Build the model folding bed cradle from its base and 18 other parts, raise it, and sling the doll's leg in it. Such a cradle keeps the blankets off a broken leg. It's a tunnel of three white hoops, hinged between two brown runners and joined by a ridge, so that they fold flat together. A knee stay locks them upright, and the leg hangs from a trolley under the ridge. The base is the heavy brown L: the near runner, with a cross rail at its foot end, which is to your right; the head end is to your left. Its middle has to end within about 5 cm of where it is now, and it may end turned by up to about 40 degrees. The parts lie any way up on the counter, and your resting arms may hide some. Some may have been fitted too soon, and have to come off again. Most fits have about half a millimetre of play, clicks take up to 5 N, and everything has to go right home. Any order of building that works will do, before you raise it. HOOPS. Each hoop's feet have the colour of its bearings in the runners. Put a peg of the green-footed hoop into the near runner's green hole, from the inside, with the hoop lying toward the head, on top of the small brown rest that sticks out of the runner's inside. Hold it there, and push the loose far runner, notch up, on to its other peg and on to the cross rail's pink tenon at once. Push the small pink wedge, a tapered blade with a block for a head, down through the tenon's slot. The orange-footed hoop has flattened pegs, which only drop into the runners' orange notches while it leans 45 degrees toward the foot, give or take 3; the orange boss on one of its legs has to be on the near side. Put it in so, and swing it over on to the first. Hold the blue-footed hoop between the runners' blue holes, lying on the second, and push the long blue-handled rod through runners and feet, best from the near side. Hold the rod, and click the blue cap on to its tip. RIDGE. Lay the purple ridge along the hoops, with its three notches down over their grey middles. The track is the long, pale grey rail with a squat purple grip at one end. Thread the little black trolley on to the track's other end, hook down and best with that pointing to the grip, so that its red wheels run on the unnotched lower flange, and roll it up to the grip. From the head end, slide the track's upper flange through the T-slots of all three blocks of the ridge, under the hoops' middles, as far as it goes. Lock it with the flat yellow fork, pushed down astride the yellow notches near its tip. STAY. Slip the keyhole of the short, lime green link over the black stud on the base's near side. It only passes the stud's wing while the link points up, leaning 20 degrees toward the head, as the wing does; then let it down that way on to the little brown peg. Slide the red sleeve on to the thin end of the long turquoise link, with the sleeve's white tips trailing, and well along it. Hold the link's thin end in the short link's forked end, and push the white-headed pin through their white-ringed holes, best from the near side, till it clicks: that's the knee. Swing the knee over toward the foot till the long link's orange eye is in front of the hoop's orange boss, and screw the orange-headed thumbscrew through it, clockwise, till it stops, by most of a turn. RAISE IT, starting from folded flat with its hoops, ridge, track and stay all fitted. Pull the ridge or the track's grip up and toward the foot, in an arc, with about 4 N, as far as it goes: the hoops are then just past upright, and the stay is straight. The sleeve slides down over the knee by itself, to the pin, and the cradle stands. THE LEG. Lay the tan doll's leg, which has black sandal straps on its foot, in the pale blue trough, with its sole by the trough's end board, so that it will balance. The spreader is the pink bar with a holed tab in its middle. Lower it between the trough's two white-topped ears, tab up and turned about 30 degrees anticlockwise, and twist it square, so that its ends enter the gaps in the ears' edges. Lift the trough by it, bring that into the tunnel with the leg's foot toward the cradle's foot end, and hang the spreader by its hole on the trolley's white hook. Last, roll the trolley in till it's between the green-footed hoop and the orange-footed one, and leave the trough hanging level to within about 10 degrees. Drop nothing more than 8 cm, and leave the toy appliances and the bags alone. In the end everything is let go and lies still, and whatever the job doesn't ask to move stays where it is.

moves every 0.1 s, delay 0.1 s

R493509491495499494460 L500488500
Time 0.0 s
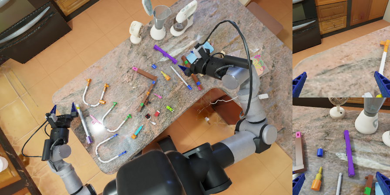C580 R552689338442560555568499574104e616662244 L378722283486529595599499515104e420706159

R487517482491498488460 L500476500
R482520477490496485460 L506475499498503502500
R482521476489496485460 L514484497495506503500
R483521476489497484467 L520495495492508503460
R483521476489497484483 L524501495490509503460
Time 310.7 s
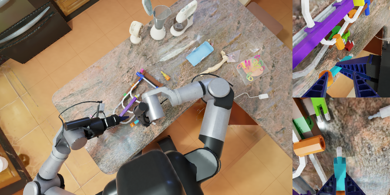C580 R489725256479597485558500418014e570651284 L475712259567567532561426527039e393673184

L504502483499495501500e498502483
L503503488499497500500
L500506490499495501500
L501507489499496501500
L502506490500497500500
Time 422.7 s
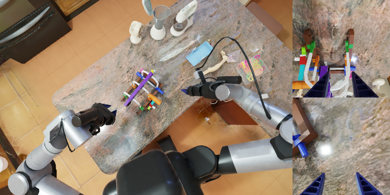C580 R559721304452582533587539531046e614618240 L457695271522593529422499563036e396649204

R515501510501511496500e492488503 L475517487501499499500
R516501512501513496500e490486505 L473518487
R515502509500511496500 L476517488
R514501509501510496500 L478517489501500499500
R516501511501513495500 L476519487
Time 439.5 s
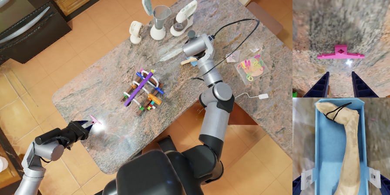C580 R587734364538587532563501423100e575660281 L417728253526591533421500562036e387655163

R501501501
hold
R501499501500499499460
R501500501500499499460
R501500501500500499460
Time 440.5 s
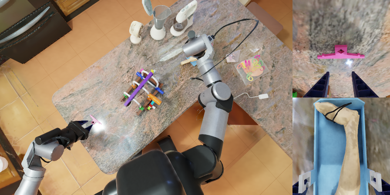C580 R587734364539587532564500423086e575660281 L417728253526591533421500562036e387655163

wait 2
R500494499
R500489498
R496485487
R492484474
R494490480
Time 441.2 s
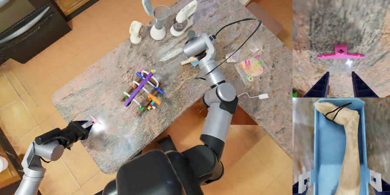C580 R586729361539587532563500422086e579659280 L417728253526591533421500562036e387655163

R493493479
R492493471
R492492470499500500490
R491494469
R491493467500501500490
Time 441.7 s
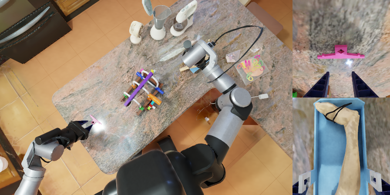C580 R582725348539587531563500422086e591655274 L417728253526591533421500562036e387655163

R491494465
R490494465499501499490
R491494464
R490493465500501500490
R492493465
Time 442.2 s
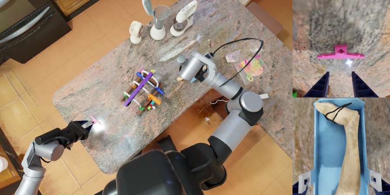C580 R577722330540587530560500420086e599651270 L417728253526591533421500562036e387655163

R491493464
R491493464499501500490e507482494
R491493465e504482496
R491493466500501499490
R491494464
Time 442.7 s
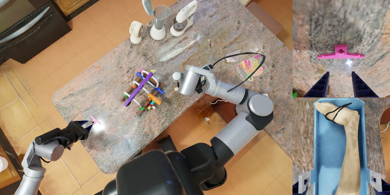C580 R572718311541587528557500418086e603644266 L417728253526591533421500562036e387655163

R489494465500501500490
R489493466e498490501
R488493467500501500490e495490504
R486494468500503499490
R484495468500503499490
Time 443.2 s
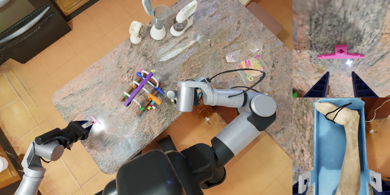C580 R566715295542587527554500416086e601641267 L417728253526591533421500562036e387655163

R482496470499503500490
R480496472499504500490
R478496473500505499490
R478497473500504499490
R477497474500504499490
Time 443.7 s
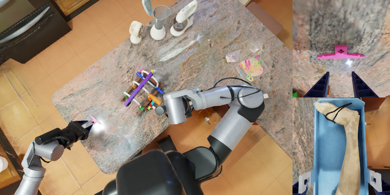C580 R555713279544587522545500411086e588640276 L417728253526591533421500562036e387655163

R476497474500505499490
R476497475500505500490
R476498476500505500490
R475499477500505499490
R476499479500505499490e460491507
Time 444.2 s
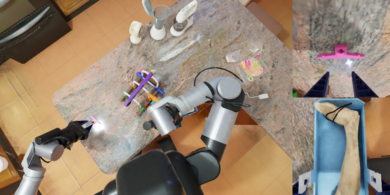C580 R543713267546587518536500407086e571639283 L417728253526591533421500562036e387655163

R474499481500504500490e460488503
R471499482500504500490
R472500483500504499490
R471501485500503499490
R470501485500503500490e462485493
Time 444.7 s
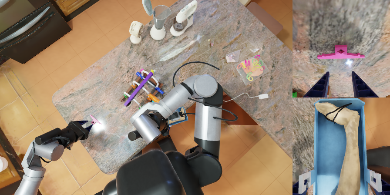C580 R528713257548587515529500404086e550637285 L417728253526591533421500562036e387655163

R472500486e466480491
R471502490501503499490
R469505488500504499490
R477504490499504500490e475490490
R478509493499504500490e478488489
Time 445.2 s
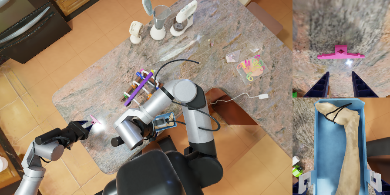C580 R512714250548587511524499403086e531634280 L417728253526591533421500562036e387655163

R473514497501504499490
R480512497500504499490
R480514498500504500490
R476519497500505500490e478505489
R483514497500504500490e483499490
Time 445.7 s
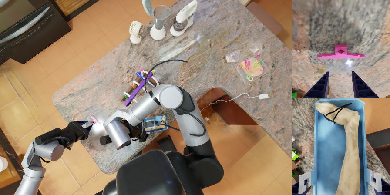C580 R501721249549587509518500402086e522634276 L417728253526591533421500562036e387655163

R484511500500504500490
R482514499500504499490
R482515498500504499490
R486513499500503500490
R489511499
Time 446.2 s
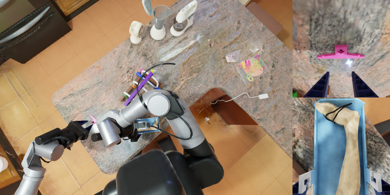C580 R491728248549587506511501401086e513637271 L417728253526591533421500562036e387655163

R492509499499502500490
R494508499
R496506499e494499494
R498506499e494498495
R499505502
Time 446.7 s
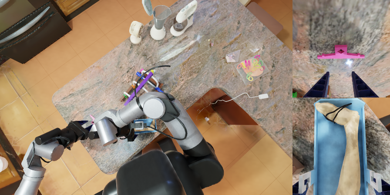C580 R488731248549587504509500400086e511640269 L417728253526591533421500562036e387655163

R500506501
R500507501
R501507500
R501504500
R501502499
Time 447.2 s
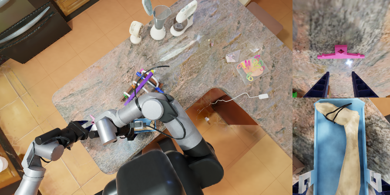C580 R488734248549587505509500400086e510640269 L417728253526591533421500562036e387655163

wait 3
R501502499
R500502499500501499515
R500501500500501499515
R501500500500500500513
hold
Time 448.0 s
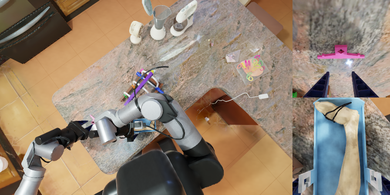C580 R487735248550587504509500400099e509641268 L417728253526591533421500562036e387655163

hold
hold
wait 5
R493489500 L502515504
R487479499 L504529507500499499500
R489483498 L504524504
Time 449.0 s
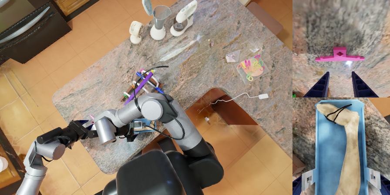C580 R486732249550587504508500400099e509640268 L417732254526591534422499562036e387657164

R491481498499500501500 L502518503
R491475497498500501500 L502519505
R497473499496499507460 L502513503
R508476500494498512460 L500504501
R516477501492498515460
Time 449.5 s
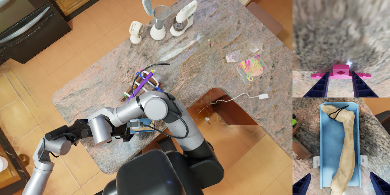C580 R483721248543590501509497400077e514633270 L419740256526590533421500561036e388664167

R517478502491497517469
R517481503491497516481
R516483503491497515493
R514486504491497516500 L499500500500500501465
R514488505491497516500 L500500500500500500465
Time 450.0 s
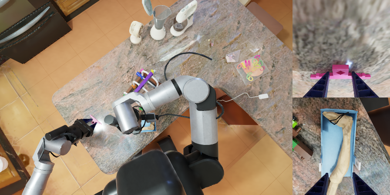C580 R491710251513598487516485402036e546627281 L419740256526591534421500561022e388664167

R514490505491498515500 L501500499500500500479
R513490506491498515500e558513499 L500500500500500500480
R513490507492498515500e556514494 L500500500500500500480
R513491507491499515500 L500500500500500500480
R512491508491499515500
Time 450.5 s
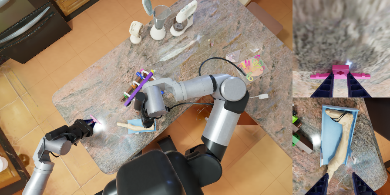C580 R497705255489596474525477406036e573631281 L419740256526591534421500561021e388664167

R512492510491499515500
R511491512492499516500
R511492514492499515500
R510493513492499514500
R508494511493500511500
